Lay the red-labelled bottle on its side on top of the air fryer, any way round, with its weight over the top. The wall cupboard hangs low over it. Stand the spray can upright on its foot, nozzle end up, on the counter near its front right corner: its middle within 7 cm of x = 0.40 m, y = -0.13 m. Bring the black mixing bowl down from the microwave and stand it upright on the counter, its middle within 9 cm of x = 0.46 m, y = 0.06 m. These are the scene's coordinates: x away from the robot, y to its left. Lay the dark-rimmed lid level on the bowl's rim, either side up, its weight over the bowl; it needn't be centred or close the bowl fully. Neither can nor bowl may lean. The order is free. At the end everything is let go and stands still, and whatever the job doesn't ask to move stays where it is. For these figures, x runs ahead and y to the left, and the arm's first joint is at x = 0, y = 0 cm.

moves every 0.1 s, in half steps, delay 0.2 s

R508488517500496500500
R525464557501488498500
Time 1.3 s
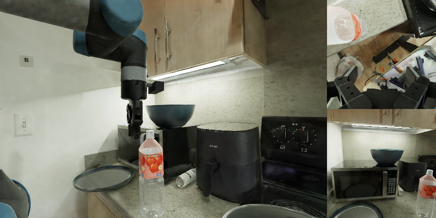C500 R481520369497600497531498405085

R544436612504476498500
R549428652505468496500
R541438656506468499500
R523462618503476499500
R509484559502488501500
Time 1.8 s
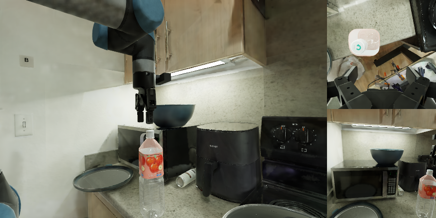C500 R489509389500600499544499410085

R499498516
hold
hold
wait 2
R498514499500504500476
R500526500500506500476
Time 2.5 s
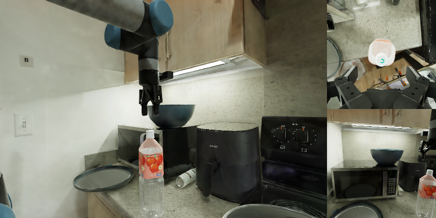C500 R491505400500600500551500414085

R500536500500510500478
R500534500500508500494
R498534499500510500500
R500534500500508500500
R500524500500506500500
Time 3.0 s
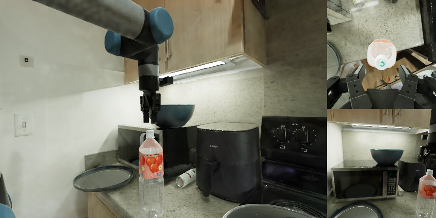C500 R491511400500600500547500412061

R500524500500504500494
R500528500500504500494
R500536500500504500495
R500528500
R500528500
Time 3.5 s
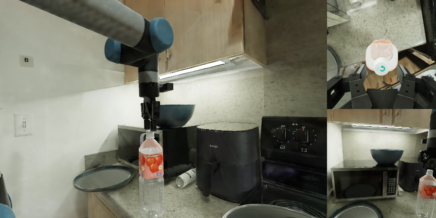C500 R491517400500600501543500410055

R500528500
R500532500
R500520500
R500512500498502499460
R500504500498502499460
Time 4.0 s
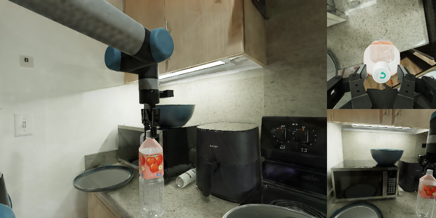C500 R491523400500600501542501409055

R500504500500500500460
R500502500499500502463
R500502500499500502472
R498502499499502502472
R498502499500500500472
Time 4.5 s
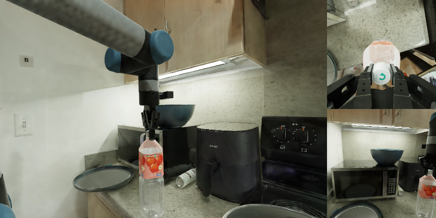C500 R491524400500600500542500409028

hold
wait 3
R500462500
R500422500
R500428500
R500468500
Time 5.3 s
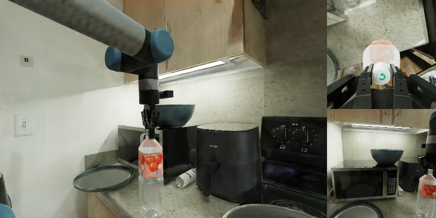C500 R491520400500600500542500409028

hold
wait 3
R500468486509498487490
R500440474516494475490
R501420465523492465490
R505424467523490465490
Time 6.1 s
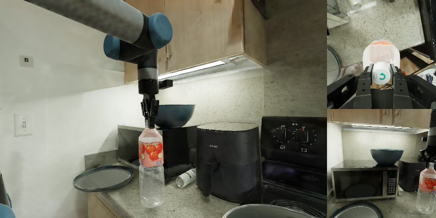C500 R491511399504600502543501410028

R506434473523492465490
R506442476523492465490
R511456483523492465490
R513464487523492465490
R517472492523492465490
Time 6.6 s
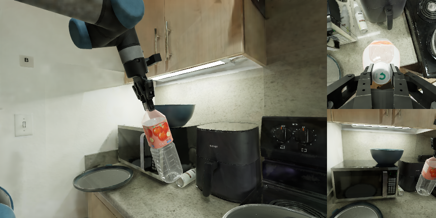C500 R491496393530593521549504413028

R514474493523492465490
R516476494523490465490
R515476495523492465490
R515476495523492465490
R515476495523492465490
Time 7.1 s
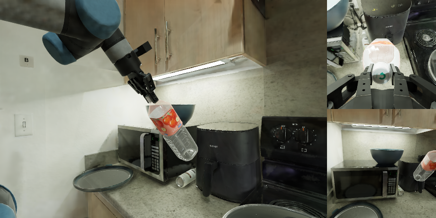C500 R495490391551576540557505418028

R516476494522490467490
R516476494522492467490
R514476493522492467490
R513476494523492465490
R515476495523492465490
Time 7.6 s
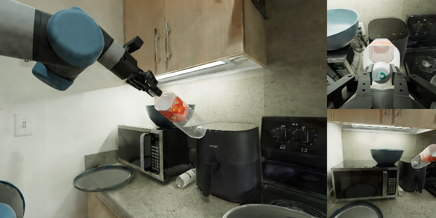C500 R498484390565552555563503422028

R515476495523492465490
R509486497514494478490
R505496496507498490490
hold
hold
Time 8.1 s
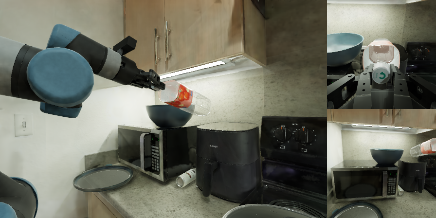C500 R500479389571526565568500427028

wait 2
R505500503
R517496511
R536492521504500498490
R555488533506500494490
R572488543508500491490
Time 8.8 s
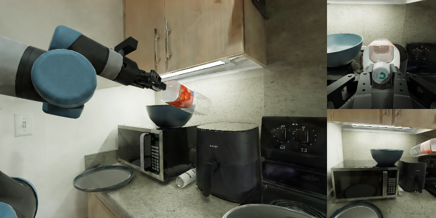C500 R502479390571526565568500426028

R586492551508500491490
R597502556509500489490
R604514561510500488490
R605528562510500488490
R604542561512500489490
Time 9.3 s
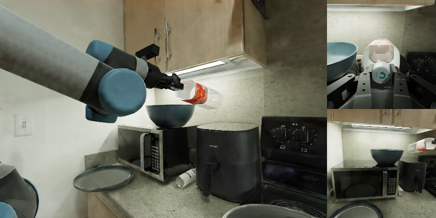C500 R520479400573517567568500426028

R599556557512500489490
R590566552512500489490
R580574545510500488490
R566576538509500489490
R554574531508500491490
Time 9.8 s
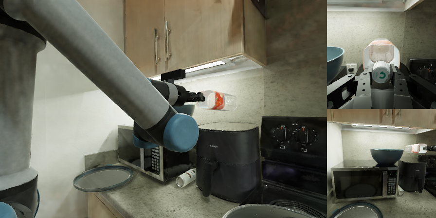C500 R541490413573504568568500426028

R540566524507500493490
R528552516506500494490
R518532509
R508512505
R503500502
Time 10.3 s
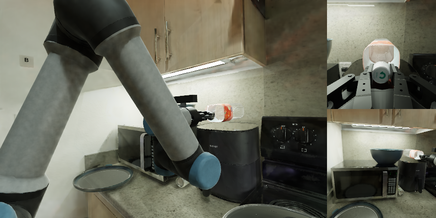C500 R551505419573496568568500427028

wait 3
R502508504
R504518505
R505524508
R503522507
R501518506
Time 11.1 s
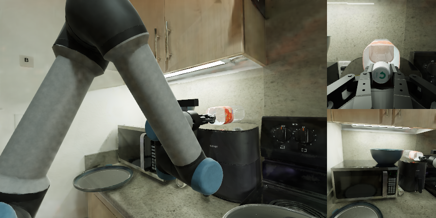C500 R552508420573496568568500426028

R501516503
R499508502
R499504502
R499500502500500500535
R500500500500500500535
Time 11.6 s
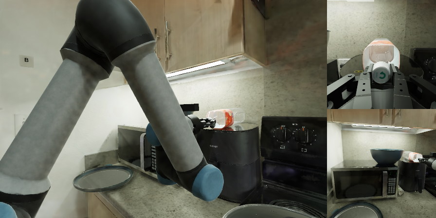C500 R552512420573496568568500426028

R500500500500500500540
R500500500500500500532
R477480480500500500519
R454462460499500502506
R428442446494500506500
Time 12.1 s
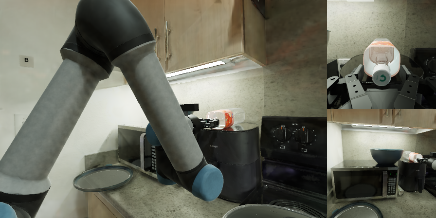C500 R552512420573496568568500426067

R418438446489500510500
R408434447486500515500
R405434448485500516500
R404434449485500516500
R403436451485500516500
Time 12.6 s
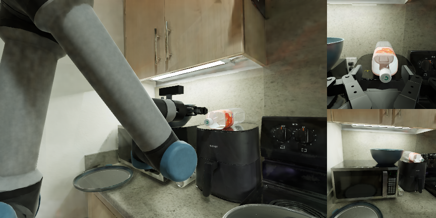C500 R536499410573505568568500427070

R437460468491500511500
R471482486495500504500
hold
hold
hold
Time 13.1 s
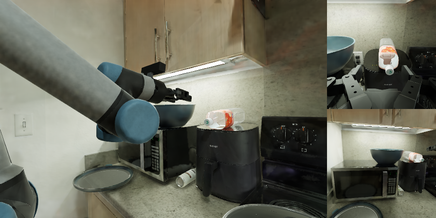C500 R522490402572517567568500427070

hold
R505516510498498506500
R521560540494492520500
R538622580488486540500
R544686615483480558500
R533734629480478571500
